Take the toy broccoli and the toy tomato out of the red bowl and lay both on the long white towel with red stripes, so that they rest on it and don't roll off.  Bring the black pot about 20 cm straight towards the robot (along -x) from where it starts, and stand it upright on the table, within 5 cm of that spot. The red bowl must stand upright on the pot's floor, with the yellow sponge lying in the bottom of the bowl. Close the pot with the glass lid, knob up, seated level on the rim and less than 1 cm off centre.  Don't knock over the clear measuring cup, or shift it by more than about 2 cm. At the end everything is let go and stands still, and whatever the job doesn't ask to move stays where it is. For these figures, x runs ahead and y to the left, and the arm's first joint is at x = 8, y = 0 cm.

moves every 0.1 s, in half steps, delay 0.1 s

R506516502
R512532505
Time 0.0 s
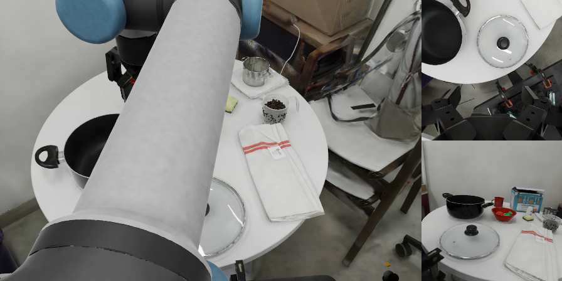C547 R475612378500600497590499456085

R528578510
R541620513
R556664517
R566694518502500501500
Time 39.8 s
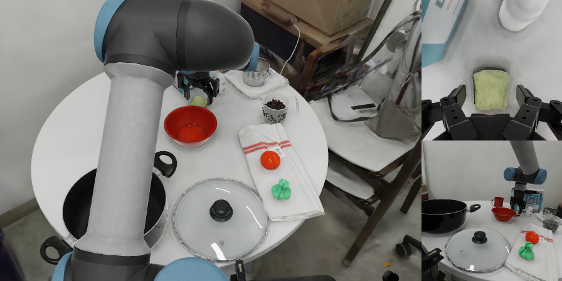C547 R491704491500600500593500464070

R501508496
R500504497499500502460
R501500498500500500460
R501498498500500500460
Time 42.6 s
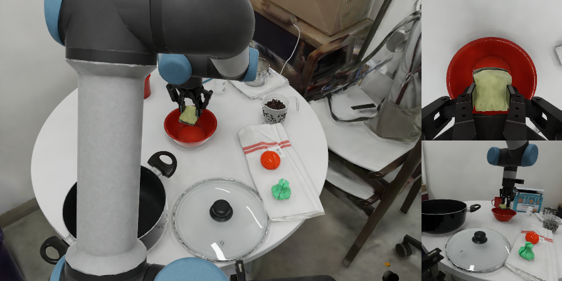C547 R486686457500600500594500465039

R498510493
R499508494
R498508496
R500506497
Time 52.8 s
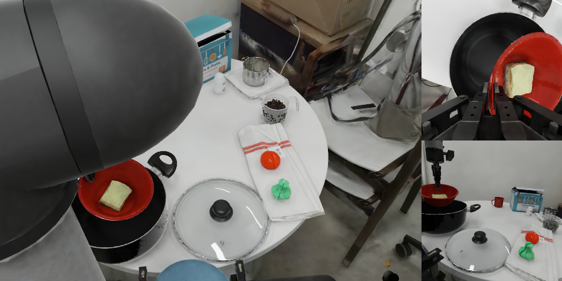C547 R433664380517598494593482467006

R502642510
R503638505
R503628503
R504606501
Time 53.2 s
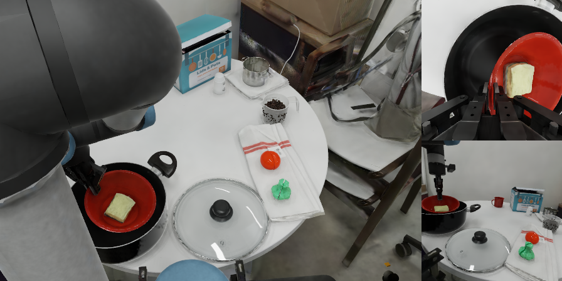C547 R433679381517598494593482467006

R504586501
R504564501
R504548501
R504532501
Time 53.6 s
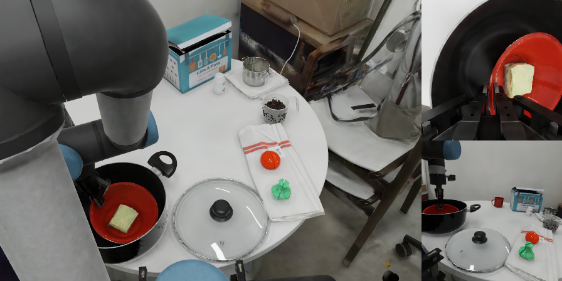C547 R433690381517598494593482467006

R504520501
R504512501499500502524
R504506501499500502524
R504504501499500502524
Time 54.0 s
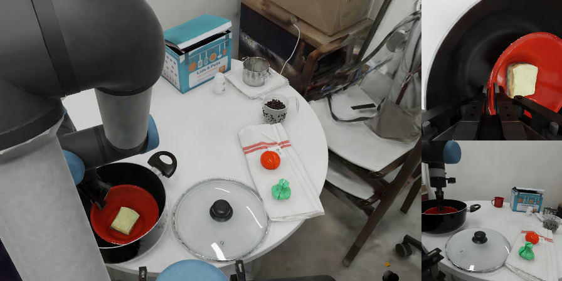C547 R433693381516598494593483467006

R503504500500500500524
R503502500498500499513
hold
hold
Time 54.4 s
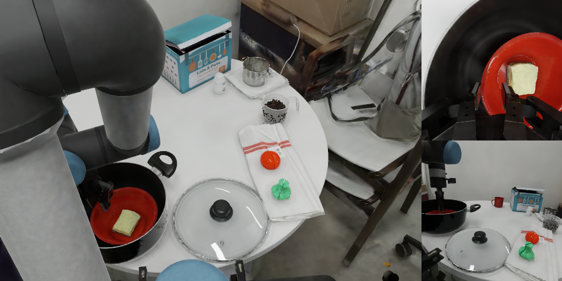C547 R433693381516599494593483467030

hold
hold
hold
hold
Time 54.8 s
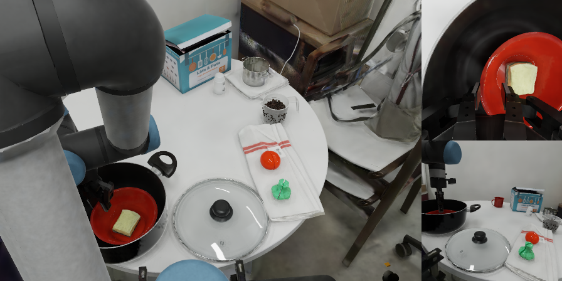C547 R434694381517598493593482467030

hold
R497484503
R495470503
R500440503502500501500
R506414505
R553404505503500505500
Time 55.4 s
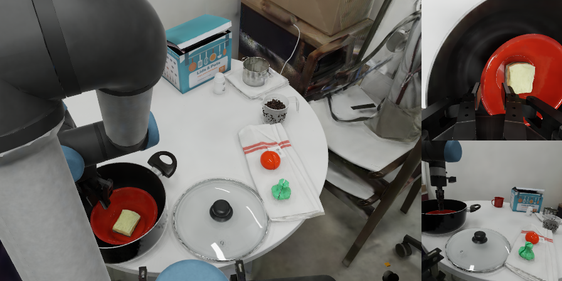C547 R434690381517598493593482467030

R598402504504500508500
R645414503504500511500
R680428499505500512500
R702446498504500514530
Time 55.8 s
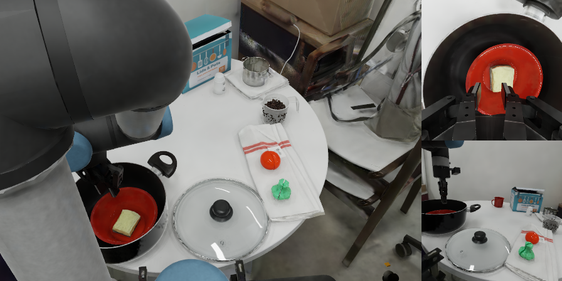C547 R443679382514599495593485467030

R713460494506500515530
R718474494506500515530
R721486493506500515530
R721502493507500514516
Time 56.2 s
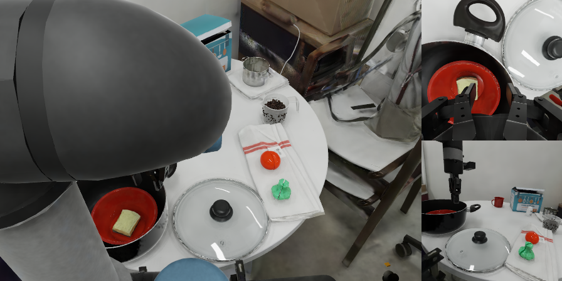C547 R469674383508600496594491466051

R721516493507500514500
R698538493505500512500
R675556492505500509500
R627560494505500507500
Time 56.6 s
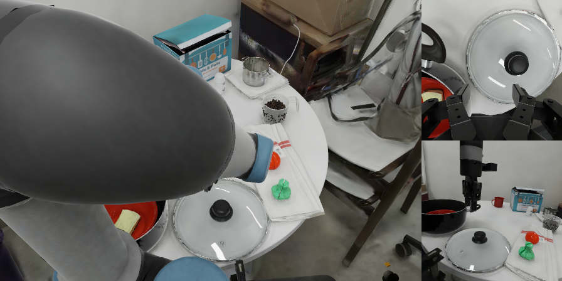C547 R495675383503600498594497466059

R586558493
R551548495
R527538496
R511526496
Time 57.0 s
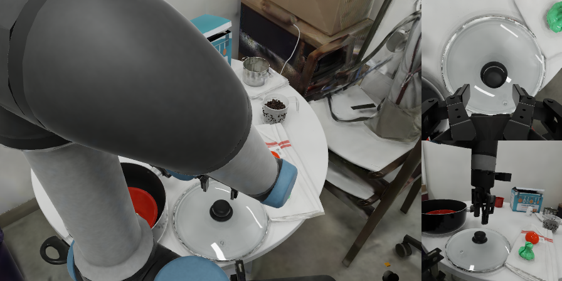C547 R507682382501600500594499466059

R504516498
R500510497
R498506499
R497504497
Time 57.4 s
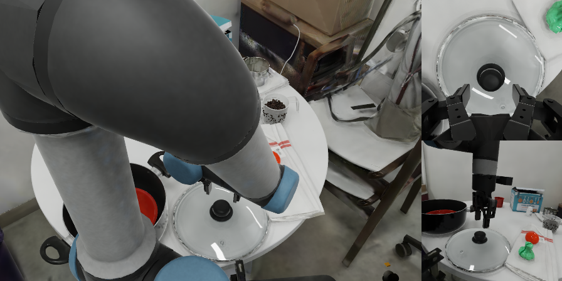C547 R509684382500600500594500466059

R497502497
hold
hold
hold
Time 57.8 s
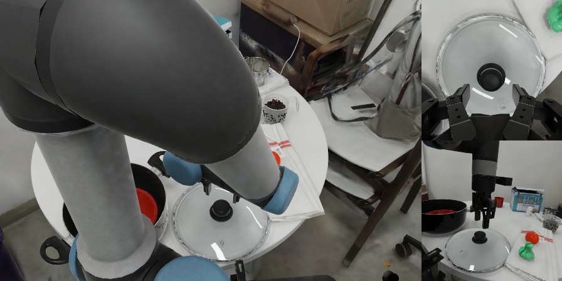C547 R508684382500600500594500466059

R500518500
R502536501
R502558501
R502572501
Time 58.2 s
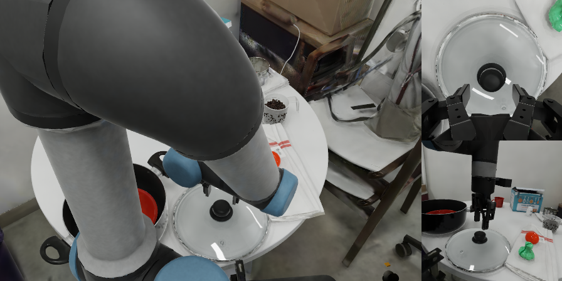C547 R508686382500600500594500466059

R502570501
R500562500
R500544500
R500528500
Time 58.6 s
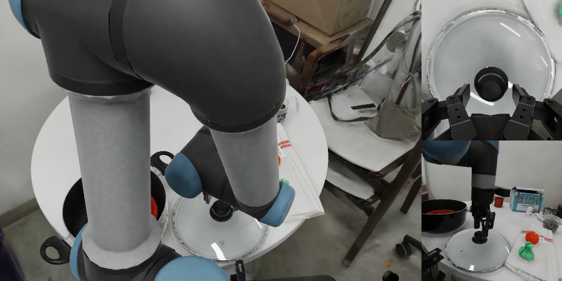C547 R508694382500600500594500466059

R500514500499500502460
R500506500499500502460
R500502500499500502460
hold
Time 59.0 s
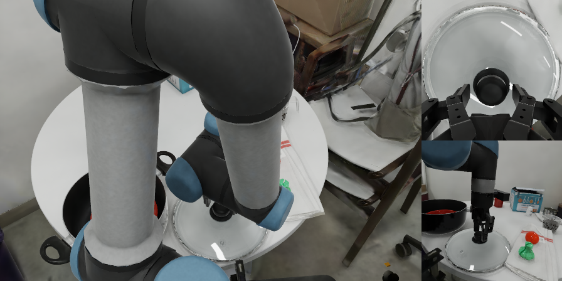C547 R508697382500600500594500466052

R502500501500500500460
R502494501500500500460
R502494501500500500460
R502494501500500500460
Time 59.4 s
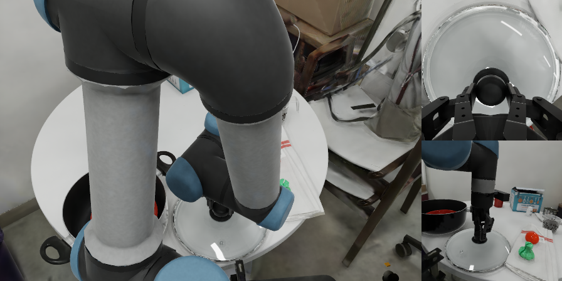C547 R508697382500600500594500466041

R502494501
R503494503
R503496503
R502496504
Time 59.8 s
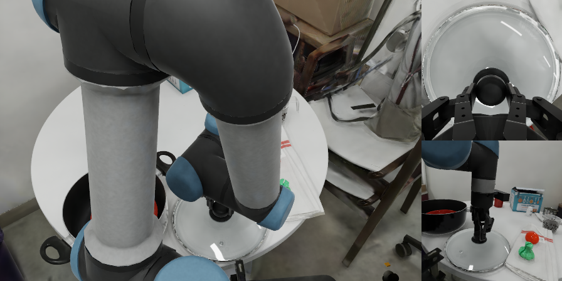C547 R508696381499600499594501466041

R502496504
hold
hold
hold
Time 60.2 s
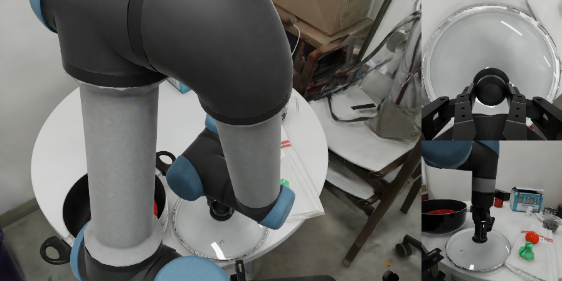C547 R508696382499600500594500466041

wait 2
R501488498
R504474498
R508432499
R514394499
R511352499
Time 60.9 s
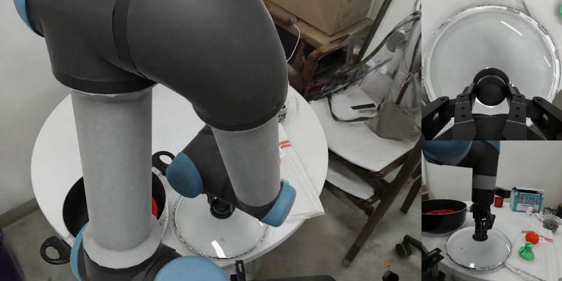C547 R509692382500600500594500466041

R504320498
R471310494
R440308491
R394330487
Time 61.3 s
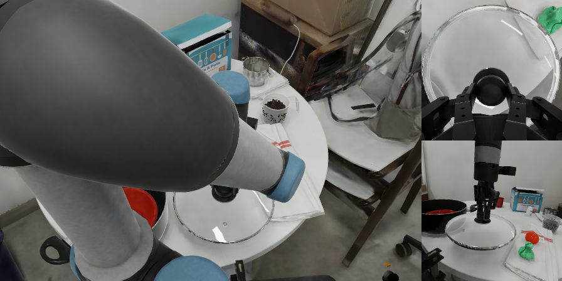C547 R509673382500600500594500466041

R357352485
R325386482
R306414480
R294444480
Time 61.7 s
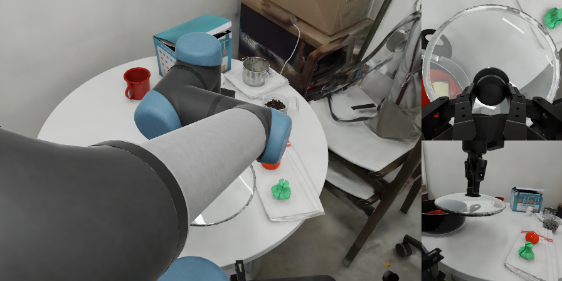C547 R494655381500600500594500466041

R288468480
R288498480
R288524480
R317550483
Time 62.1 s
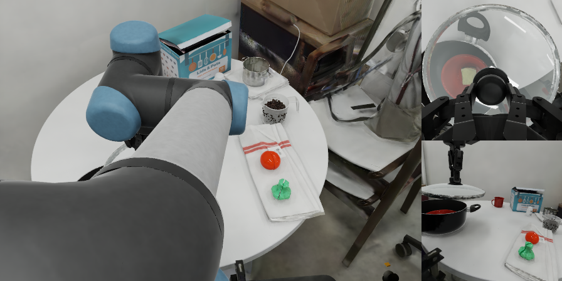C547 R469650379500600500594500466041

R344570485
R390570489
R425564493
R455552494
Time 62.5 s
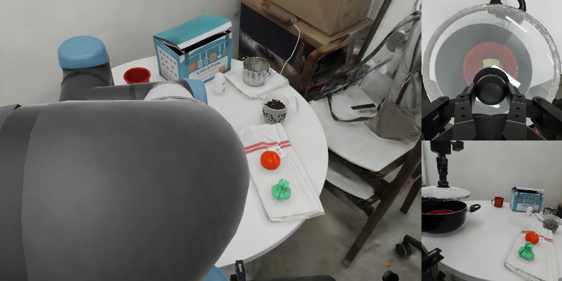C547 R449657377500600500594500466041

R475540495
R487528497
R494518498
R497512497
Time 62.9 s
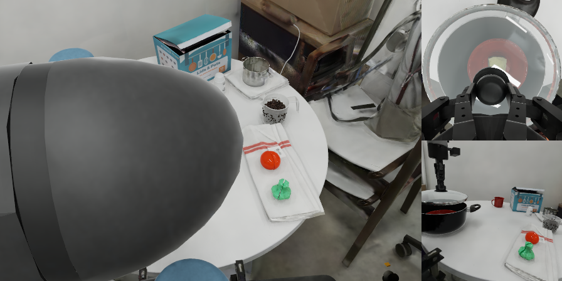C547 R445661377500600500594500466041

R500508497
R500506497
R500506497
R500506497
R500504497
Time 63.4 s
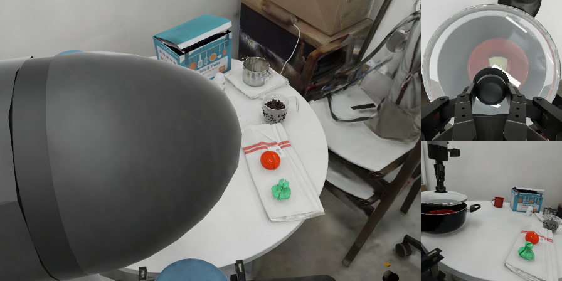C547 R445662377500600500594500466041

hold
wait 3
R500512500
R500524500
R500538500
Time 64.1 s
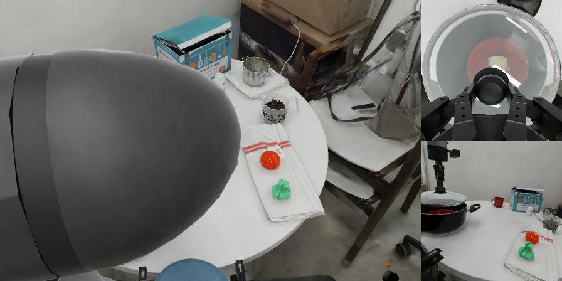C547 R445663377500600500594500466041

R500548500
R500546500
R500542500
R500530500
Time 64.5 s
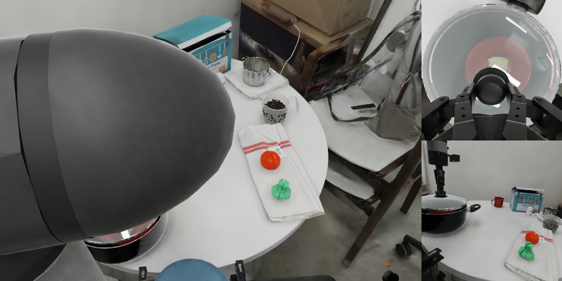C547 R445668377500600500594500466041

R502520501
R502510501500500500521
R502504501500500500521
R500502500500500500521
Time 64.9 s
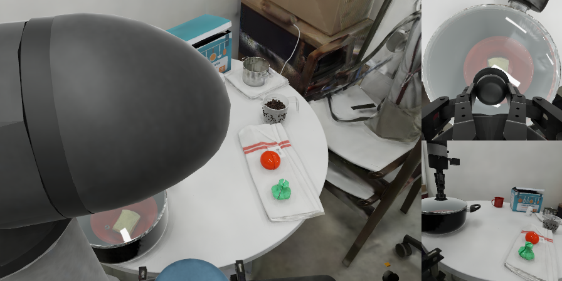C547 R445671377500600500594500466041

R500500500500500500521
R500500500500500500516
hold
hold
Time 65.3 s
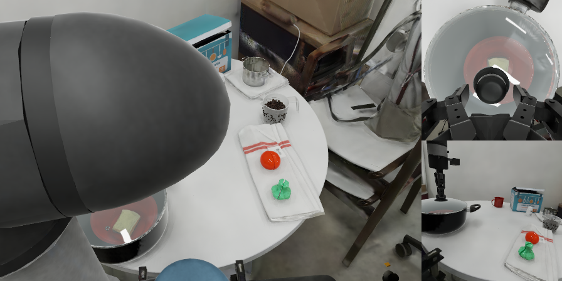C547 R445671377500600500594500466062

hold
R501484498
R501466498
R500418500500500500523
R502374501500500500523
R500358503500500500523
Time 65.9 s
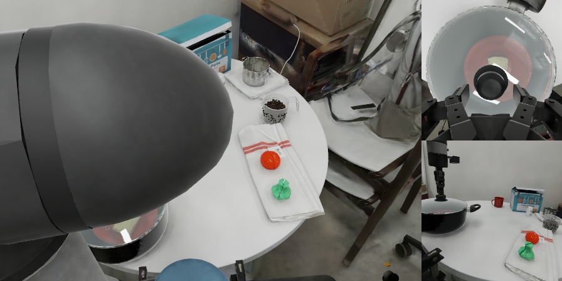C547 R445667376500600499594500466061

R500356503501500498523
R502384501501500498510
R500412500
R500444500
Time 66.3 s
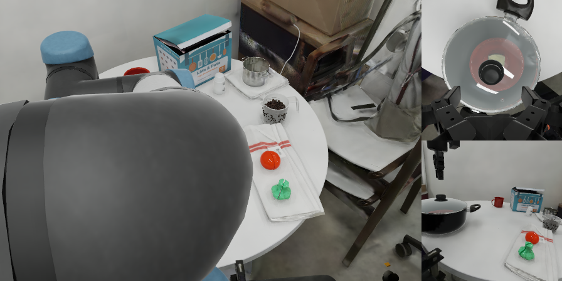C547 R445652377500600499594500466084

R500466500
R499480502
R499488502
R499492502
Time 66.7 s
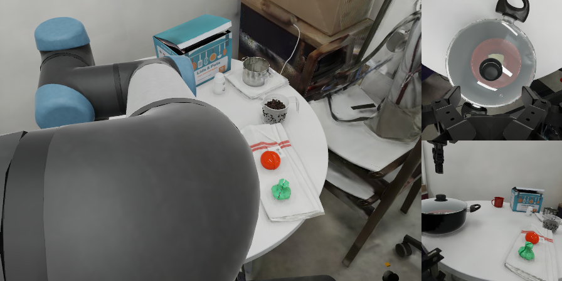C547 R445647376500600499594500466084

R499494502
R500496500
hold
hold
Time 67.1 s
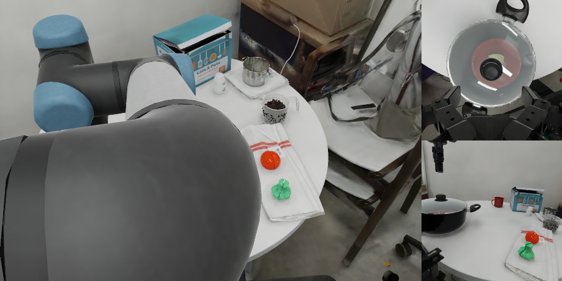C547 R445646377500600500594500466084

hold
hold
hold
hold
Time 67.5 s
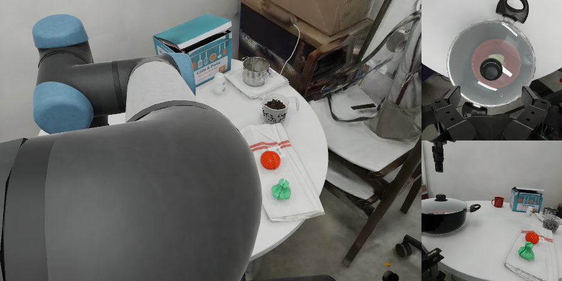C547 R445646377500600500594500466084

hold
hold
hold
hold
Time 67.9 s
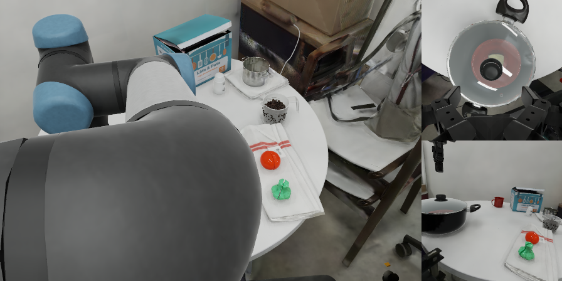C547 R445646377500600500594500466084

hold
hold
hold
hold
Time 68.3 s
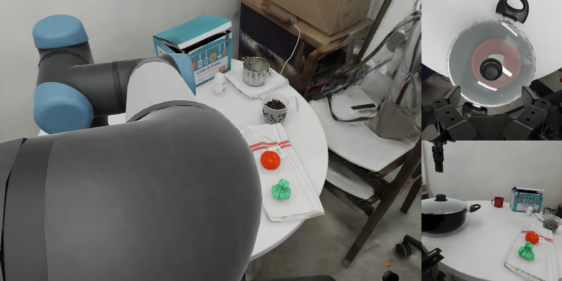C547 R445646377500600500594500466084

done
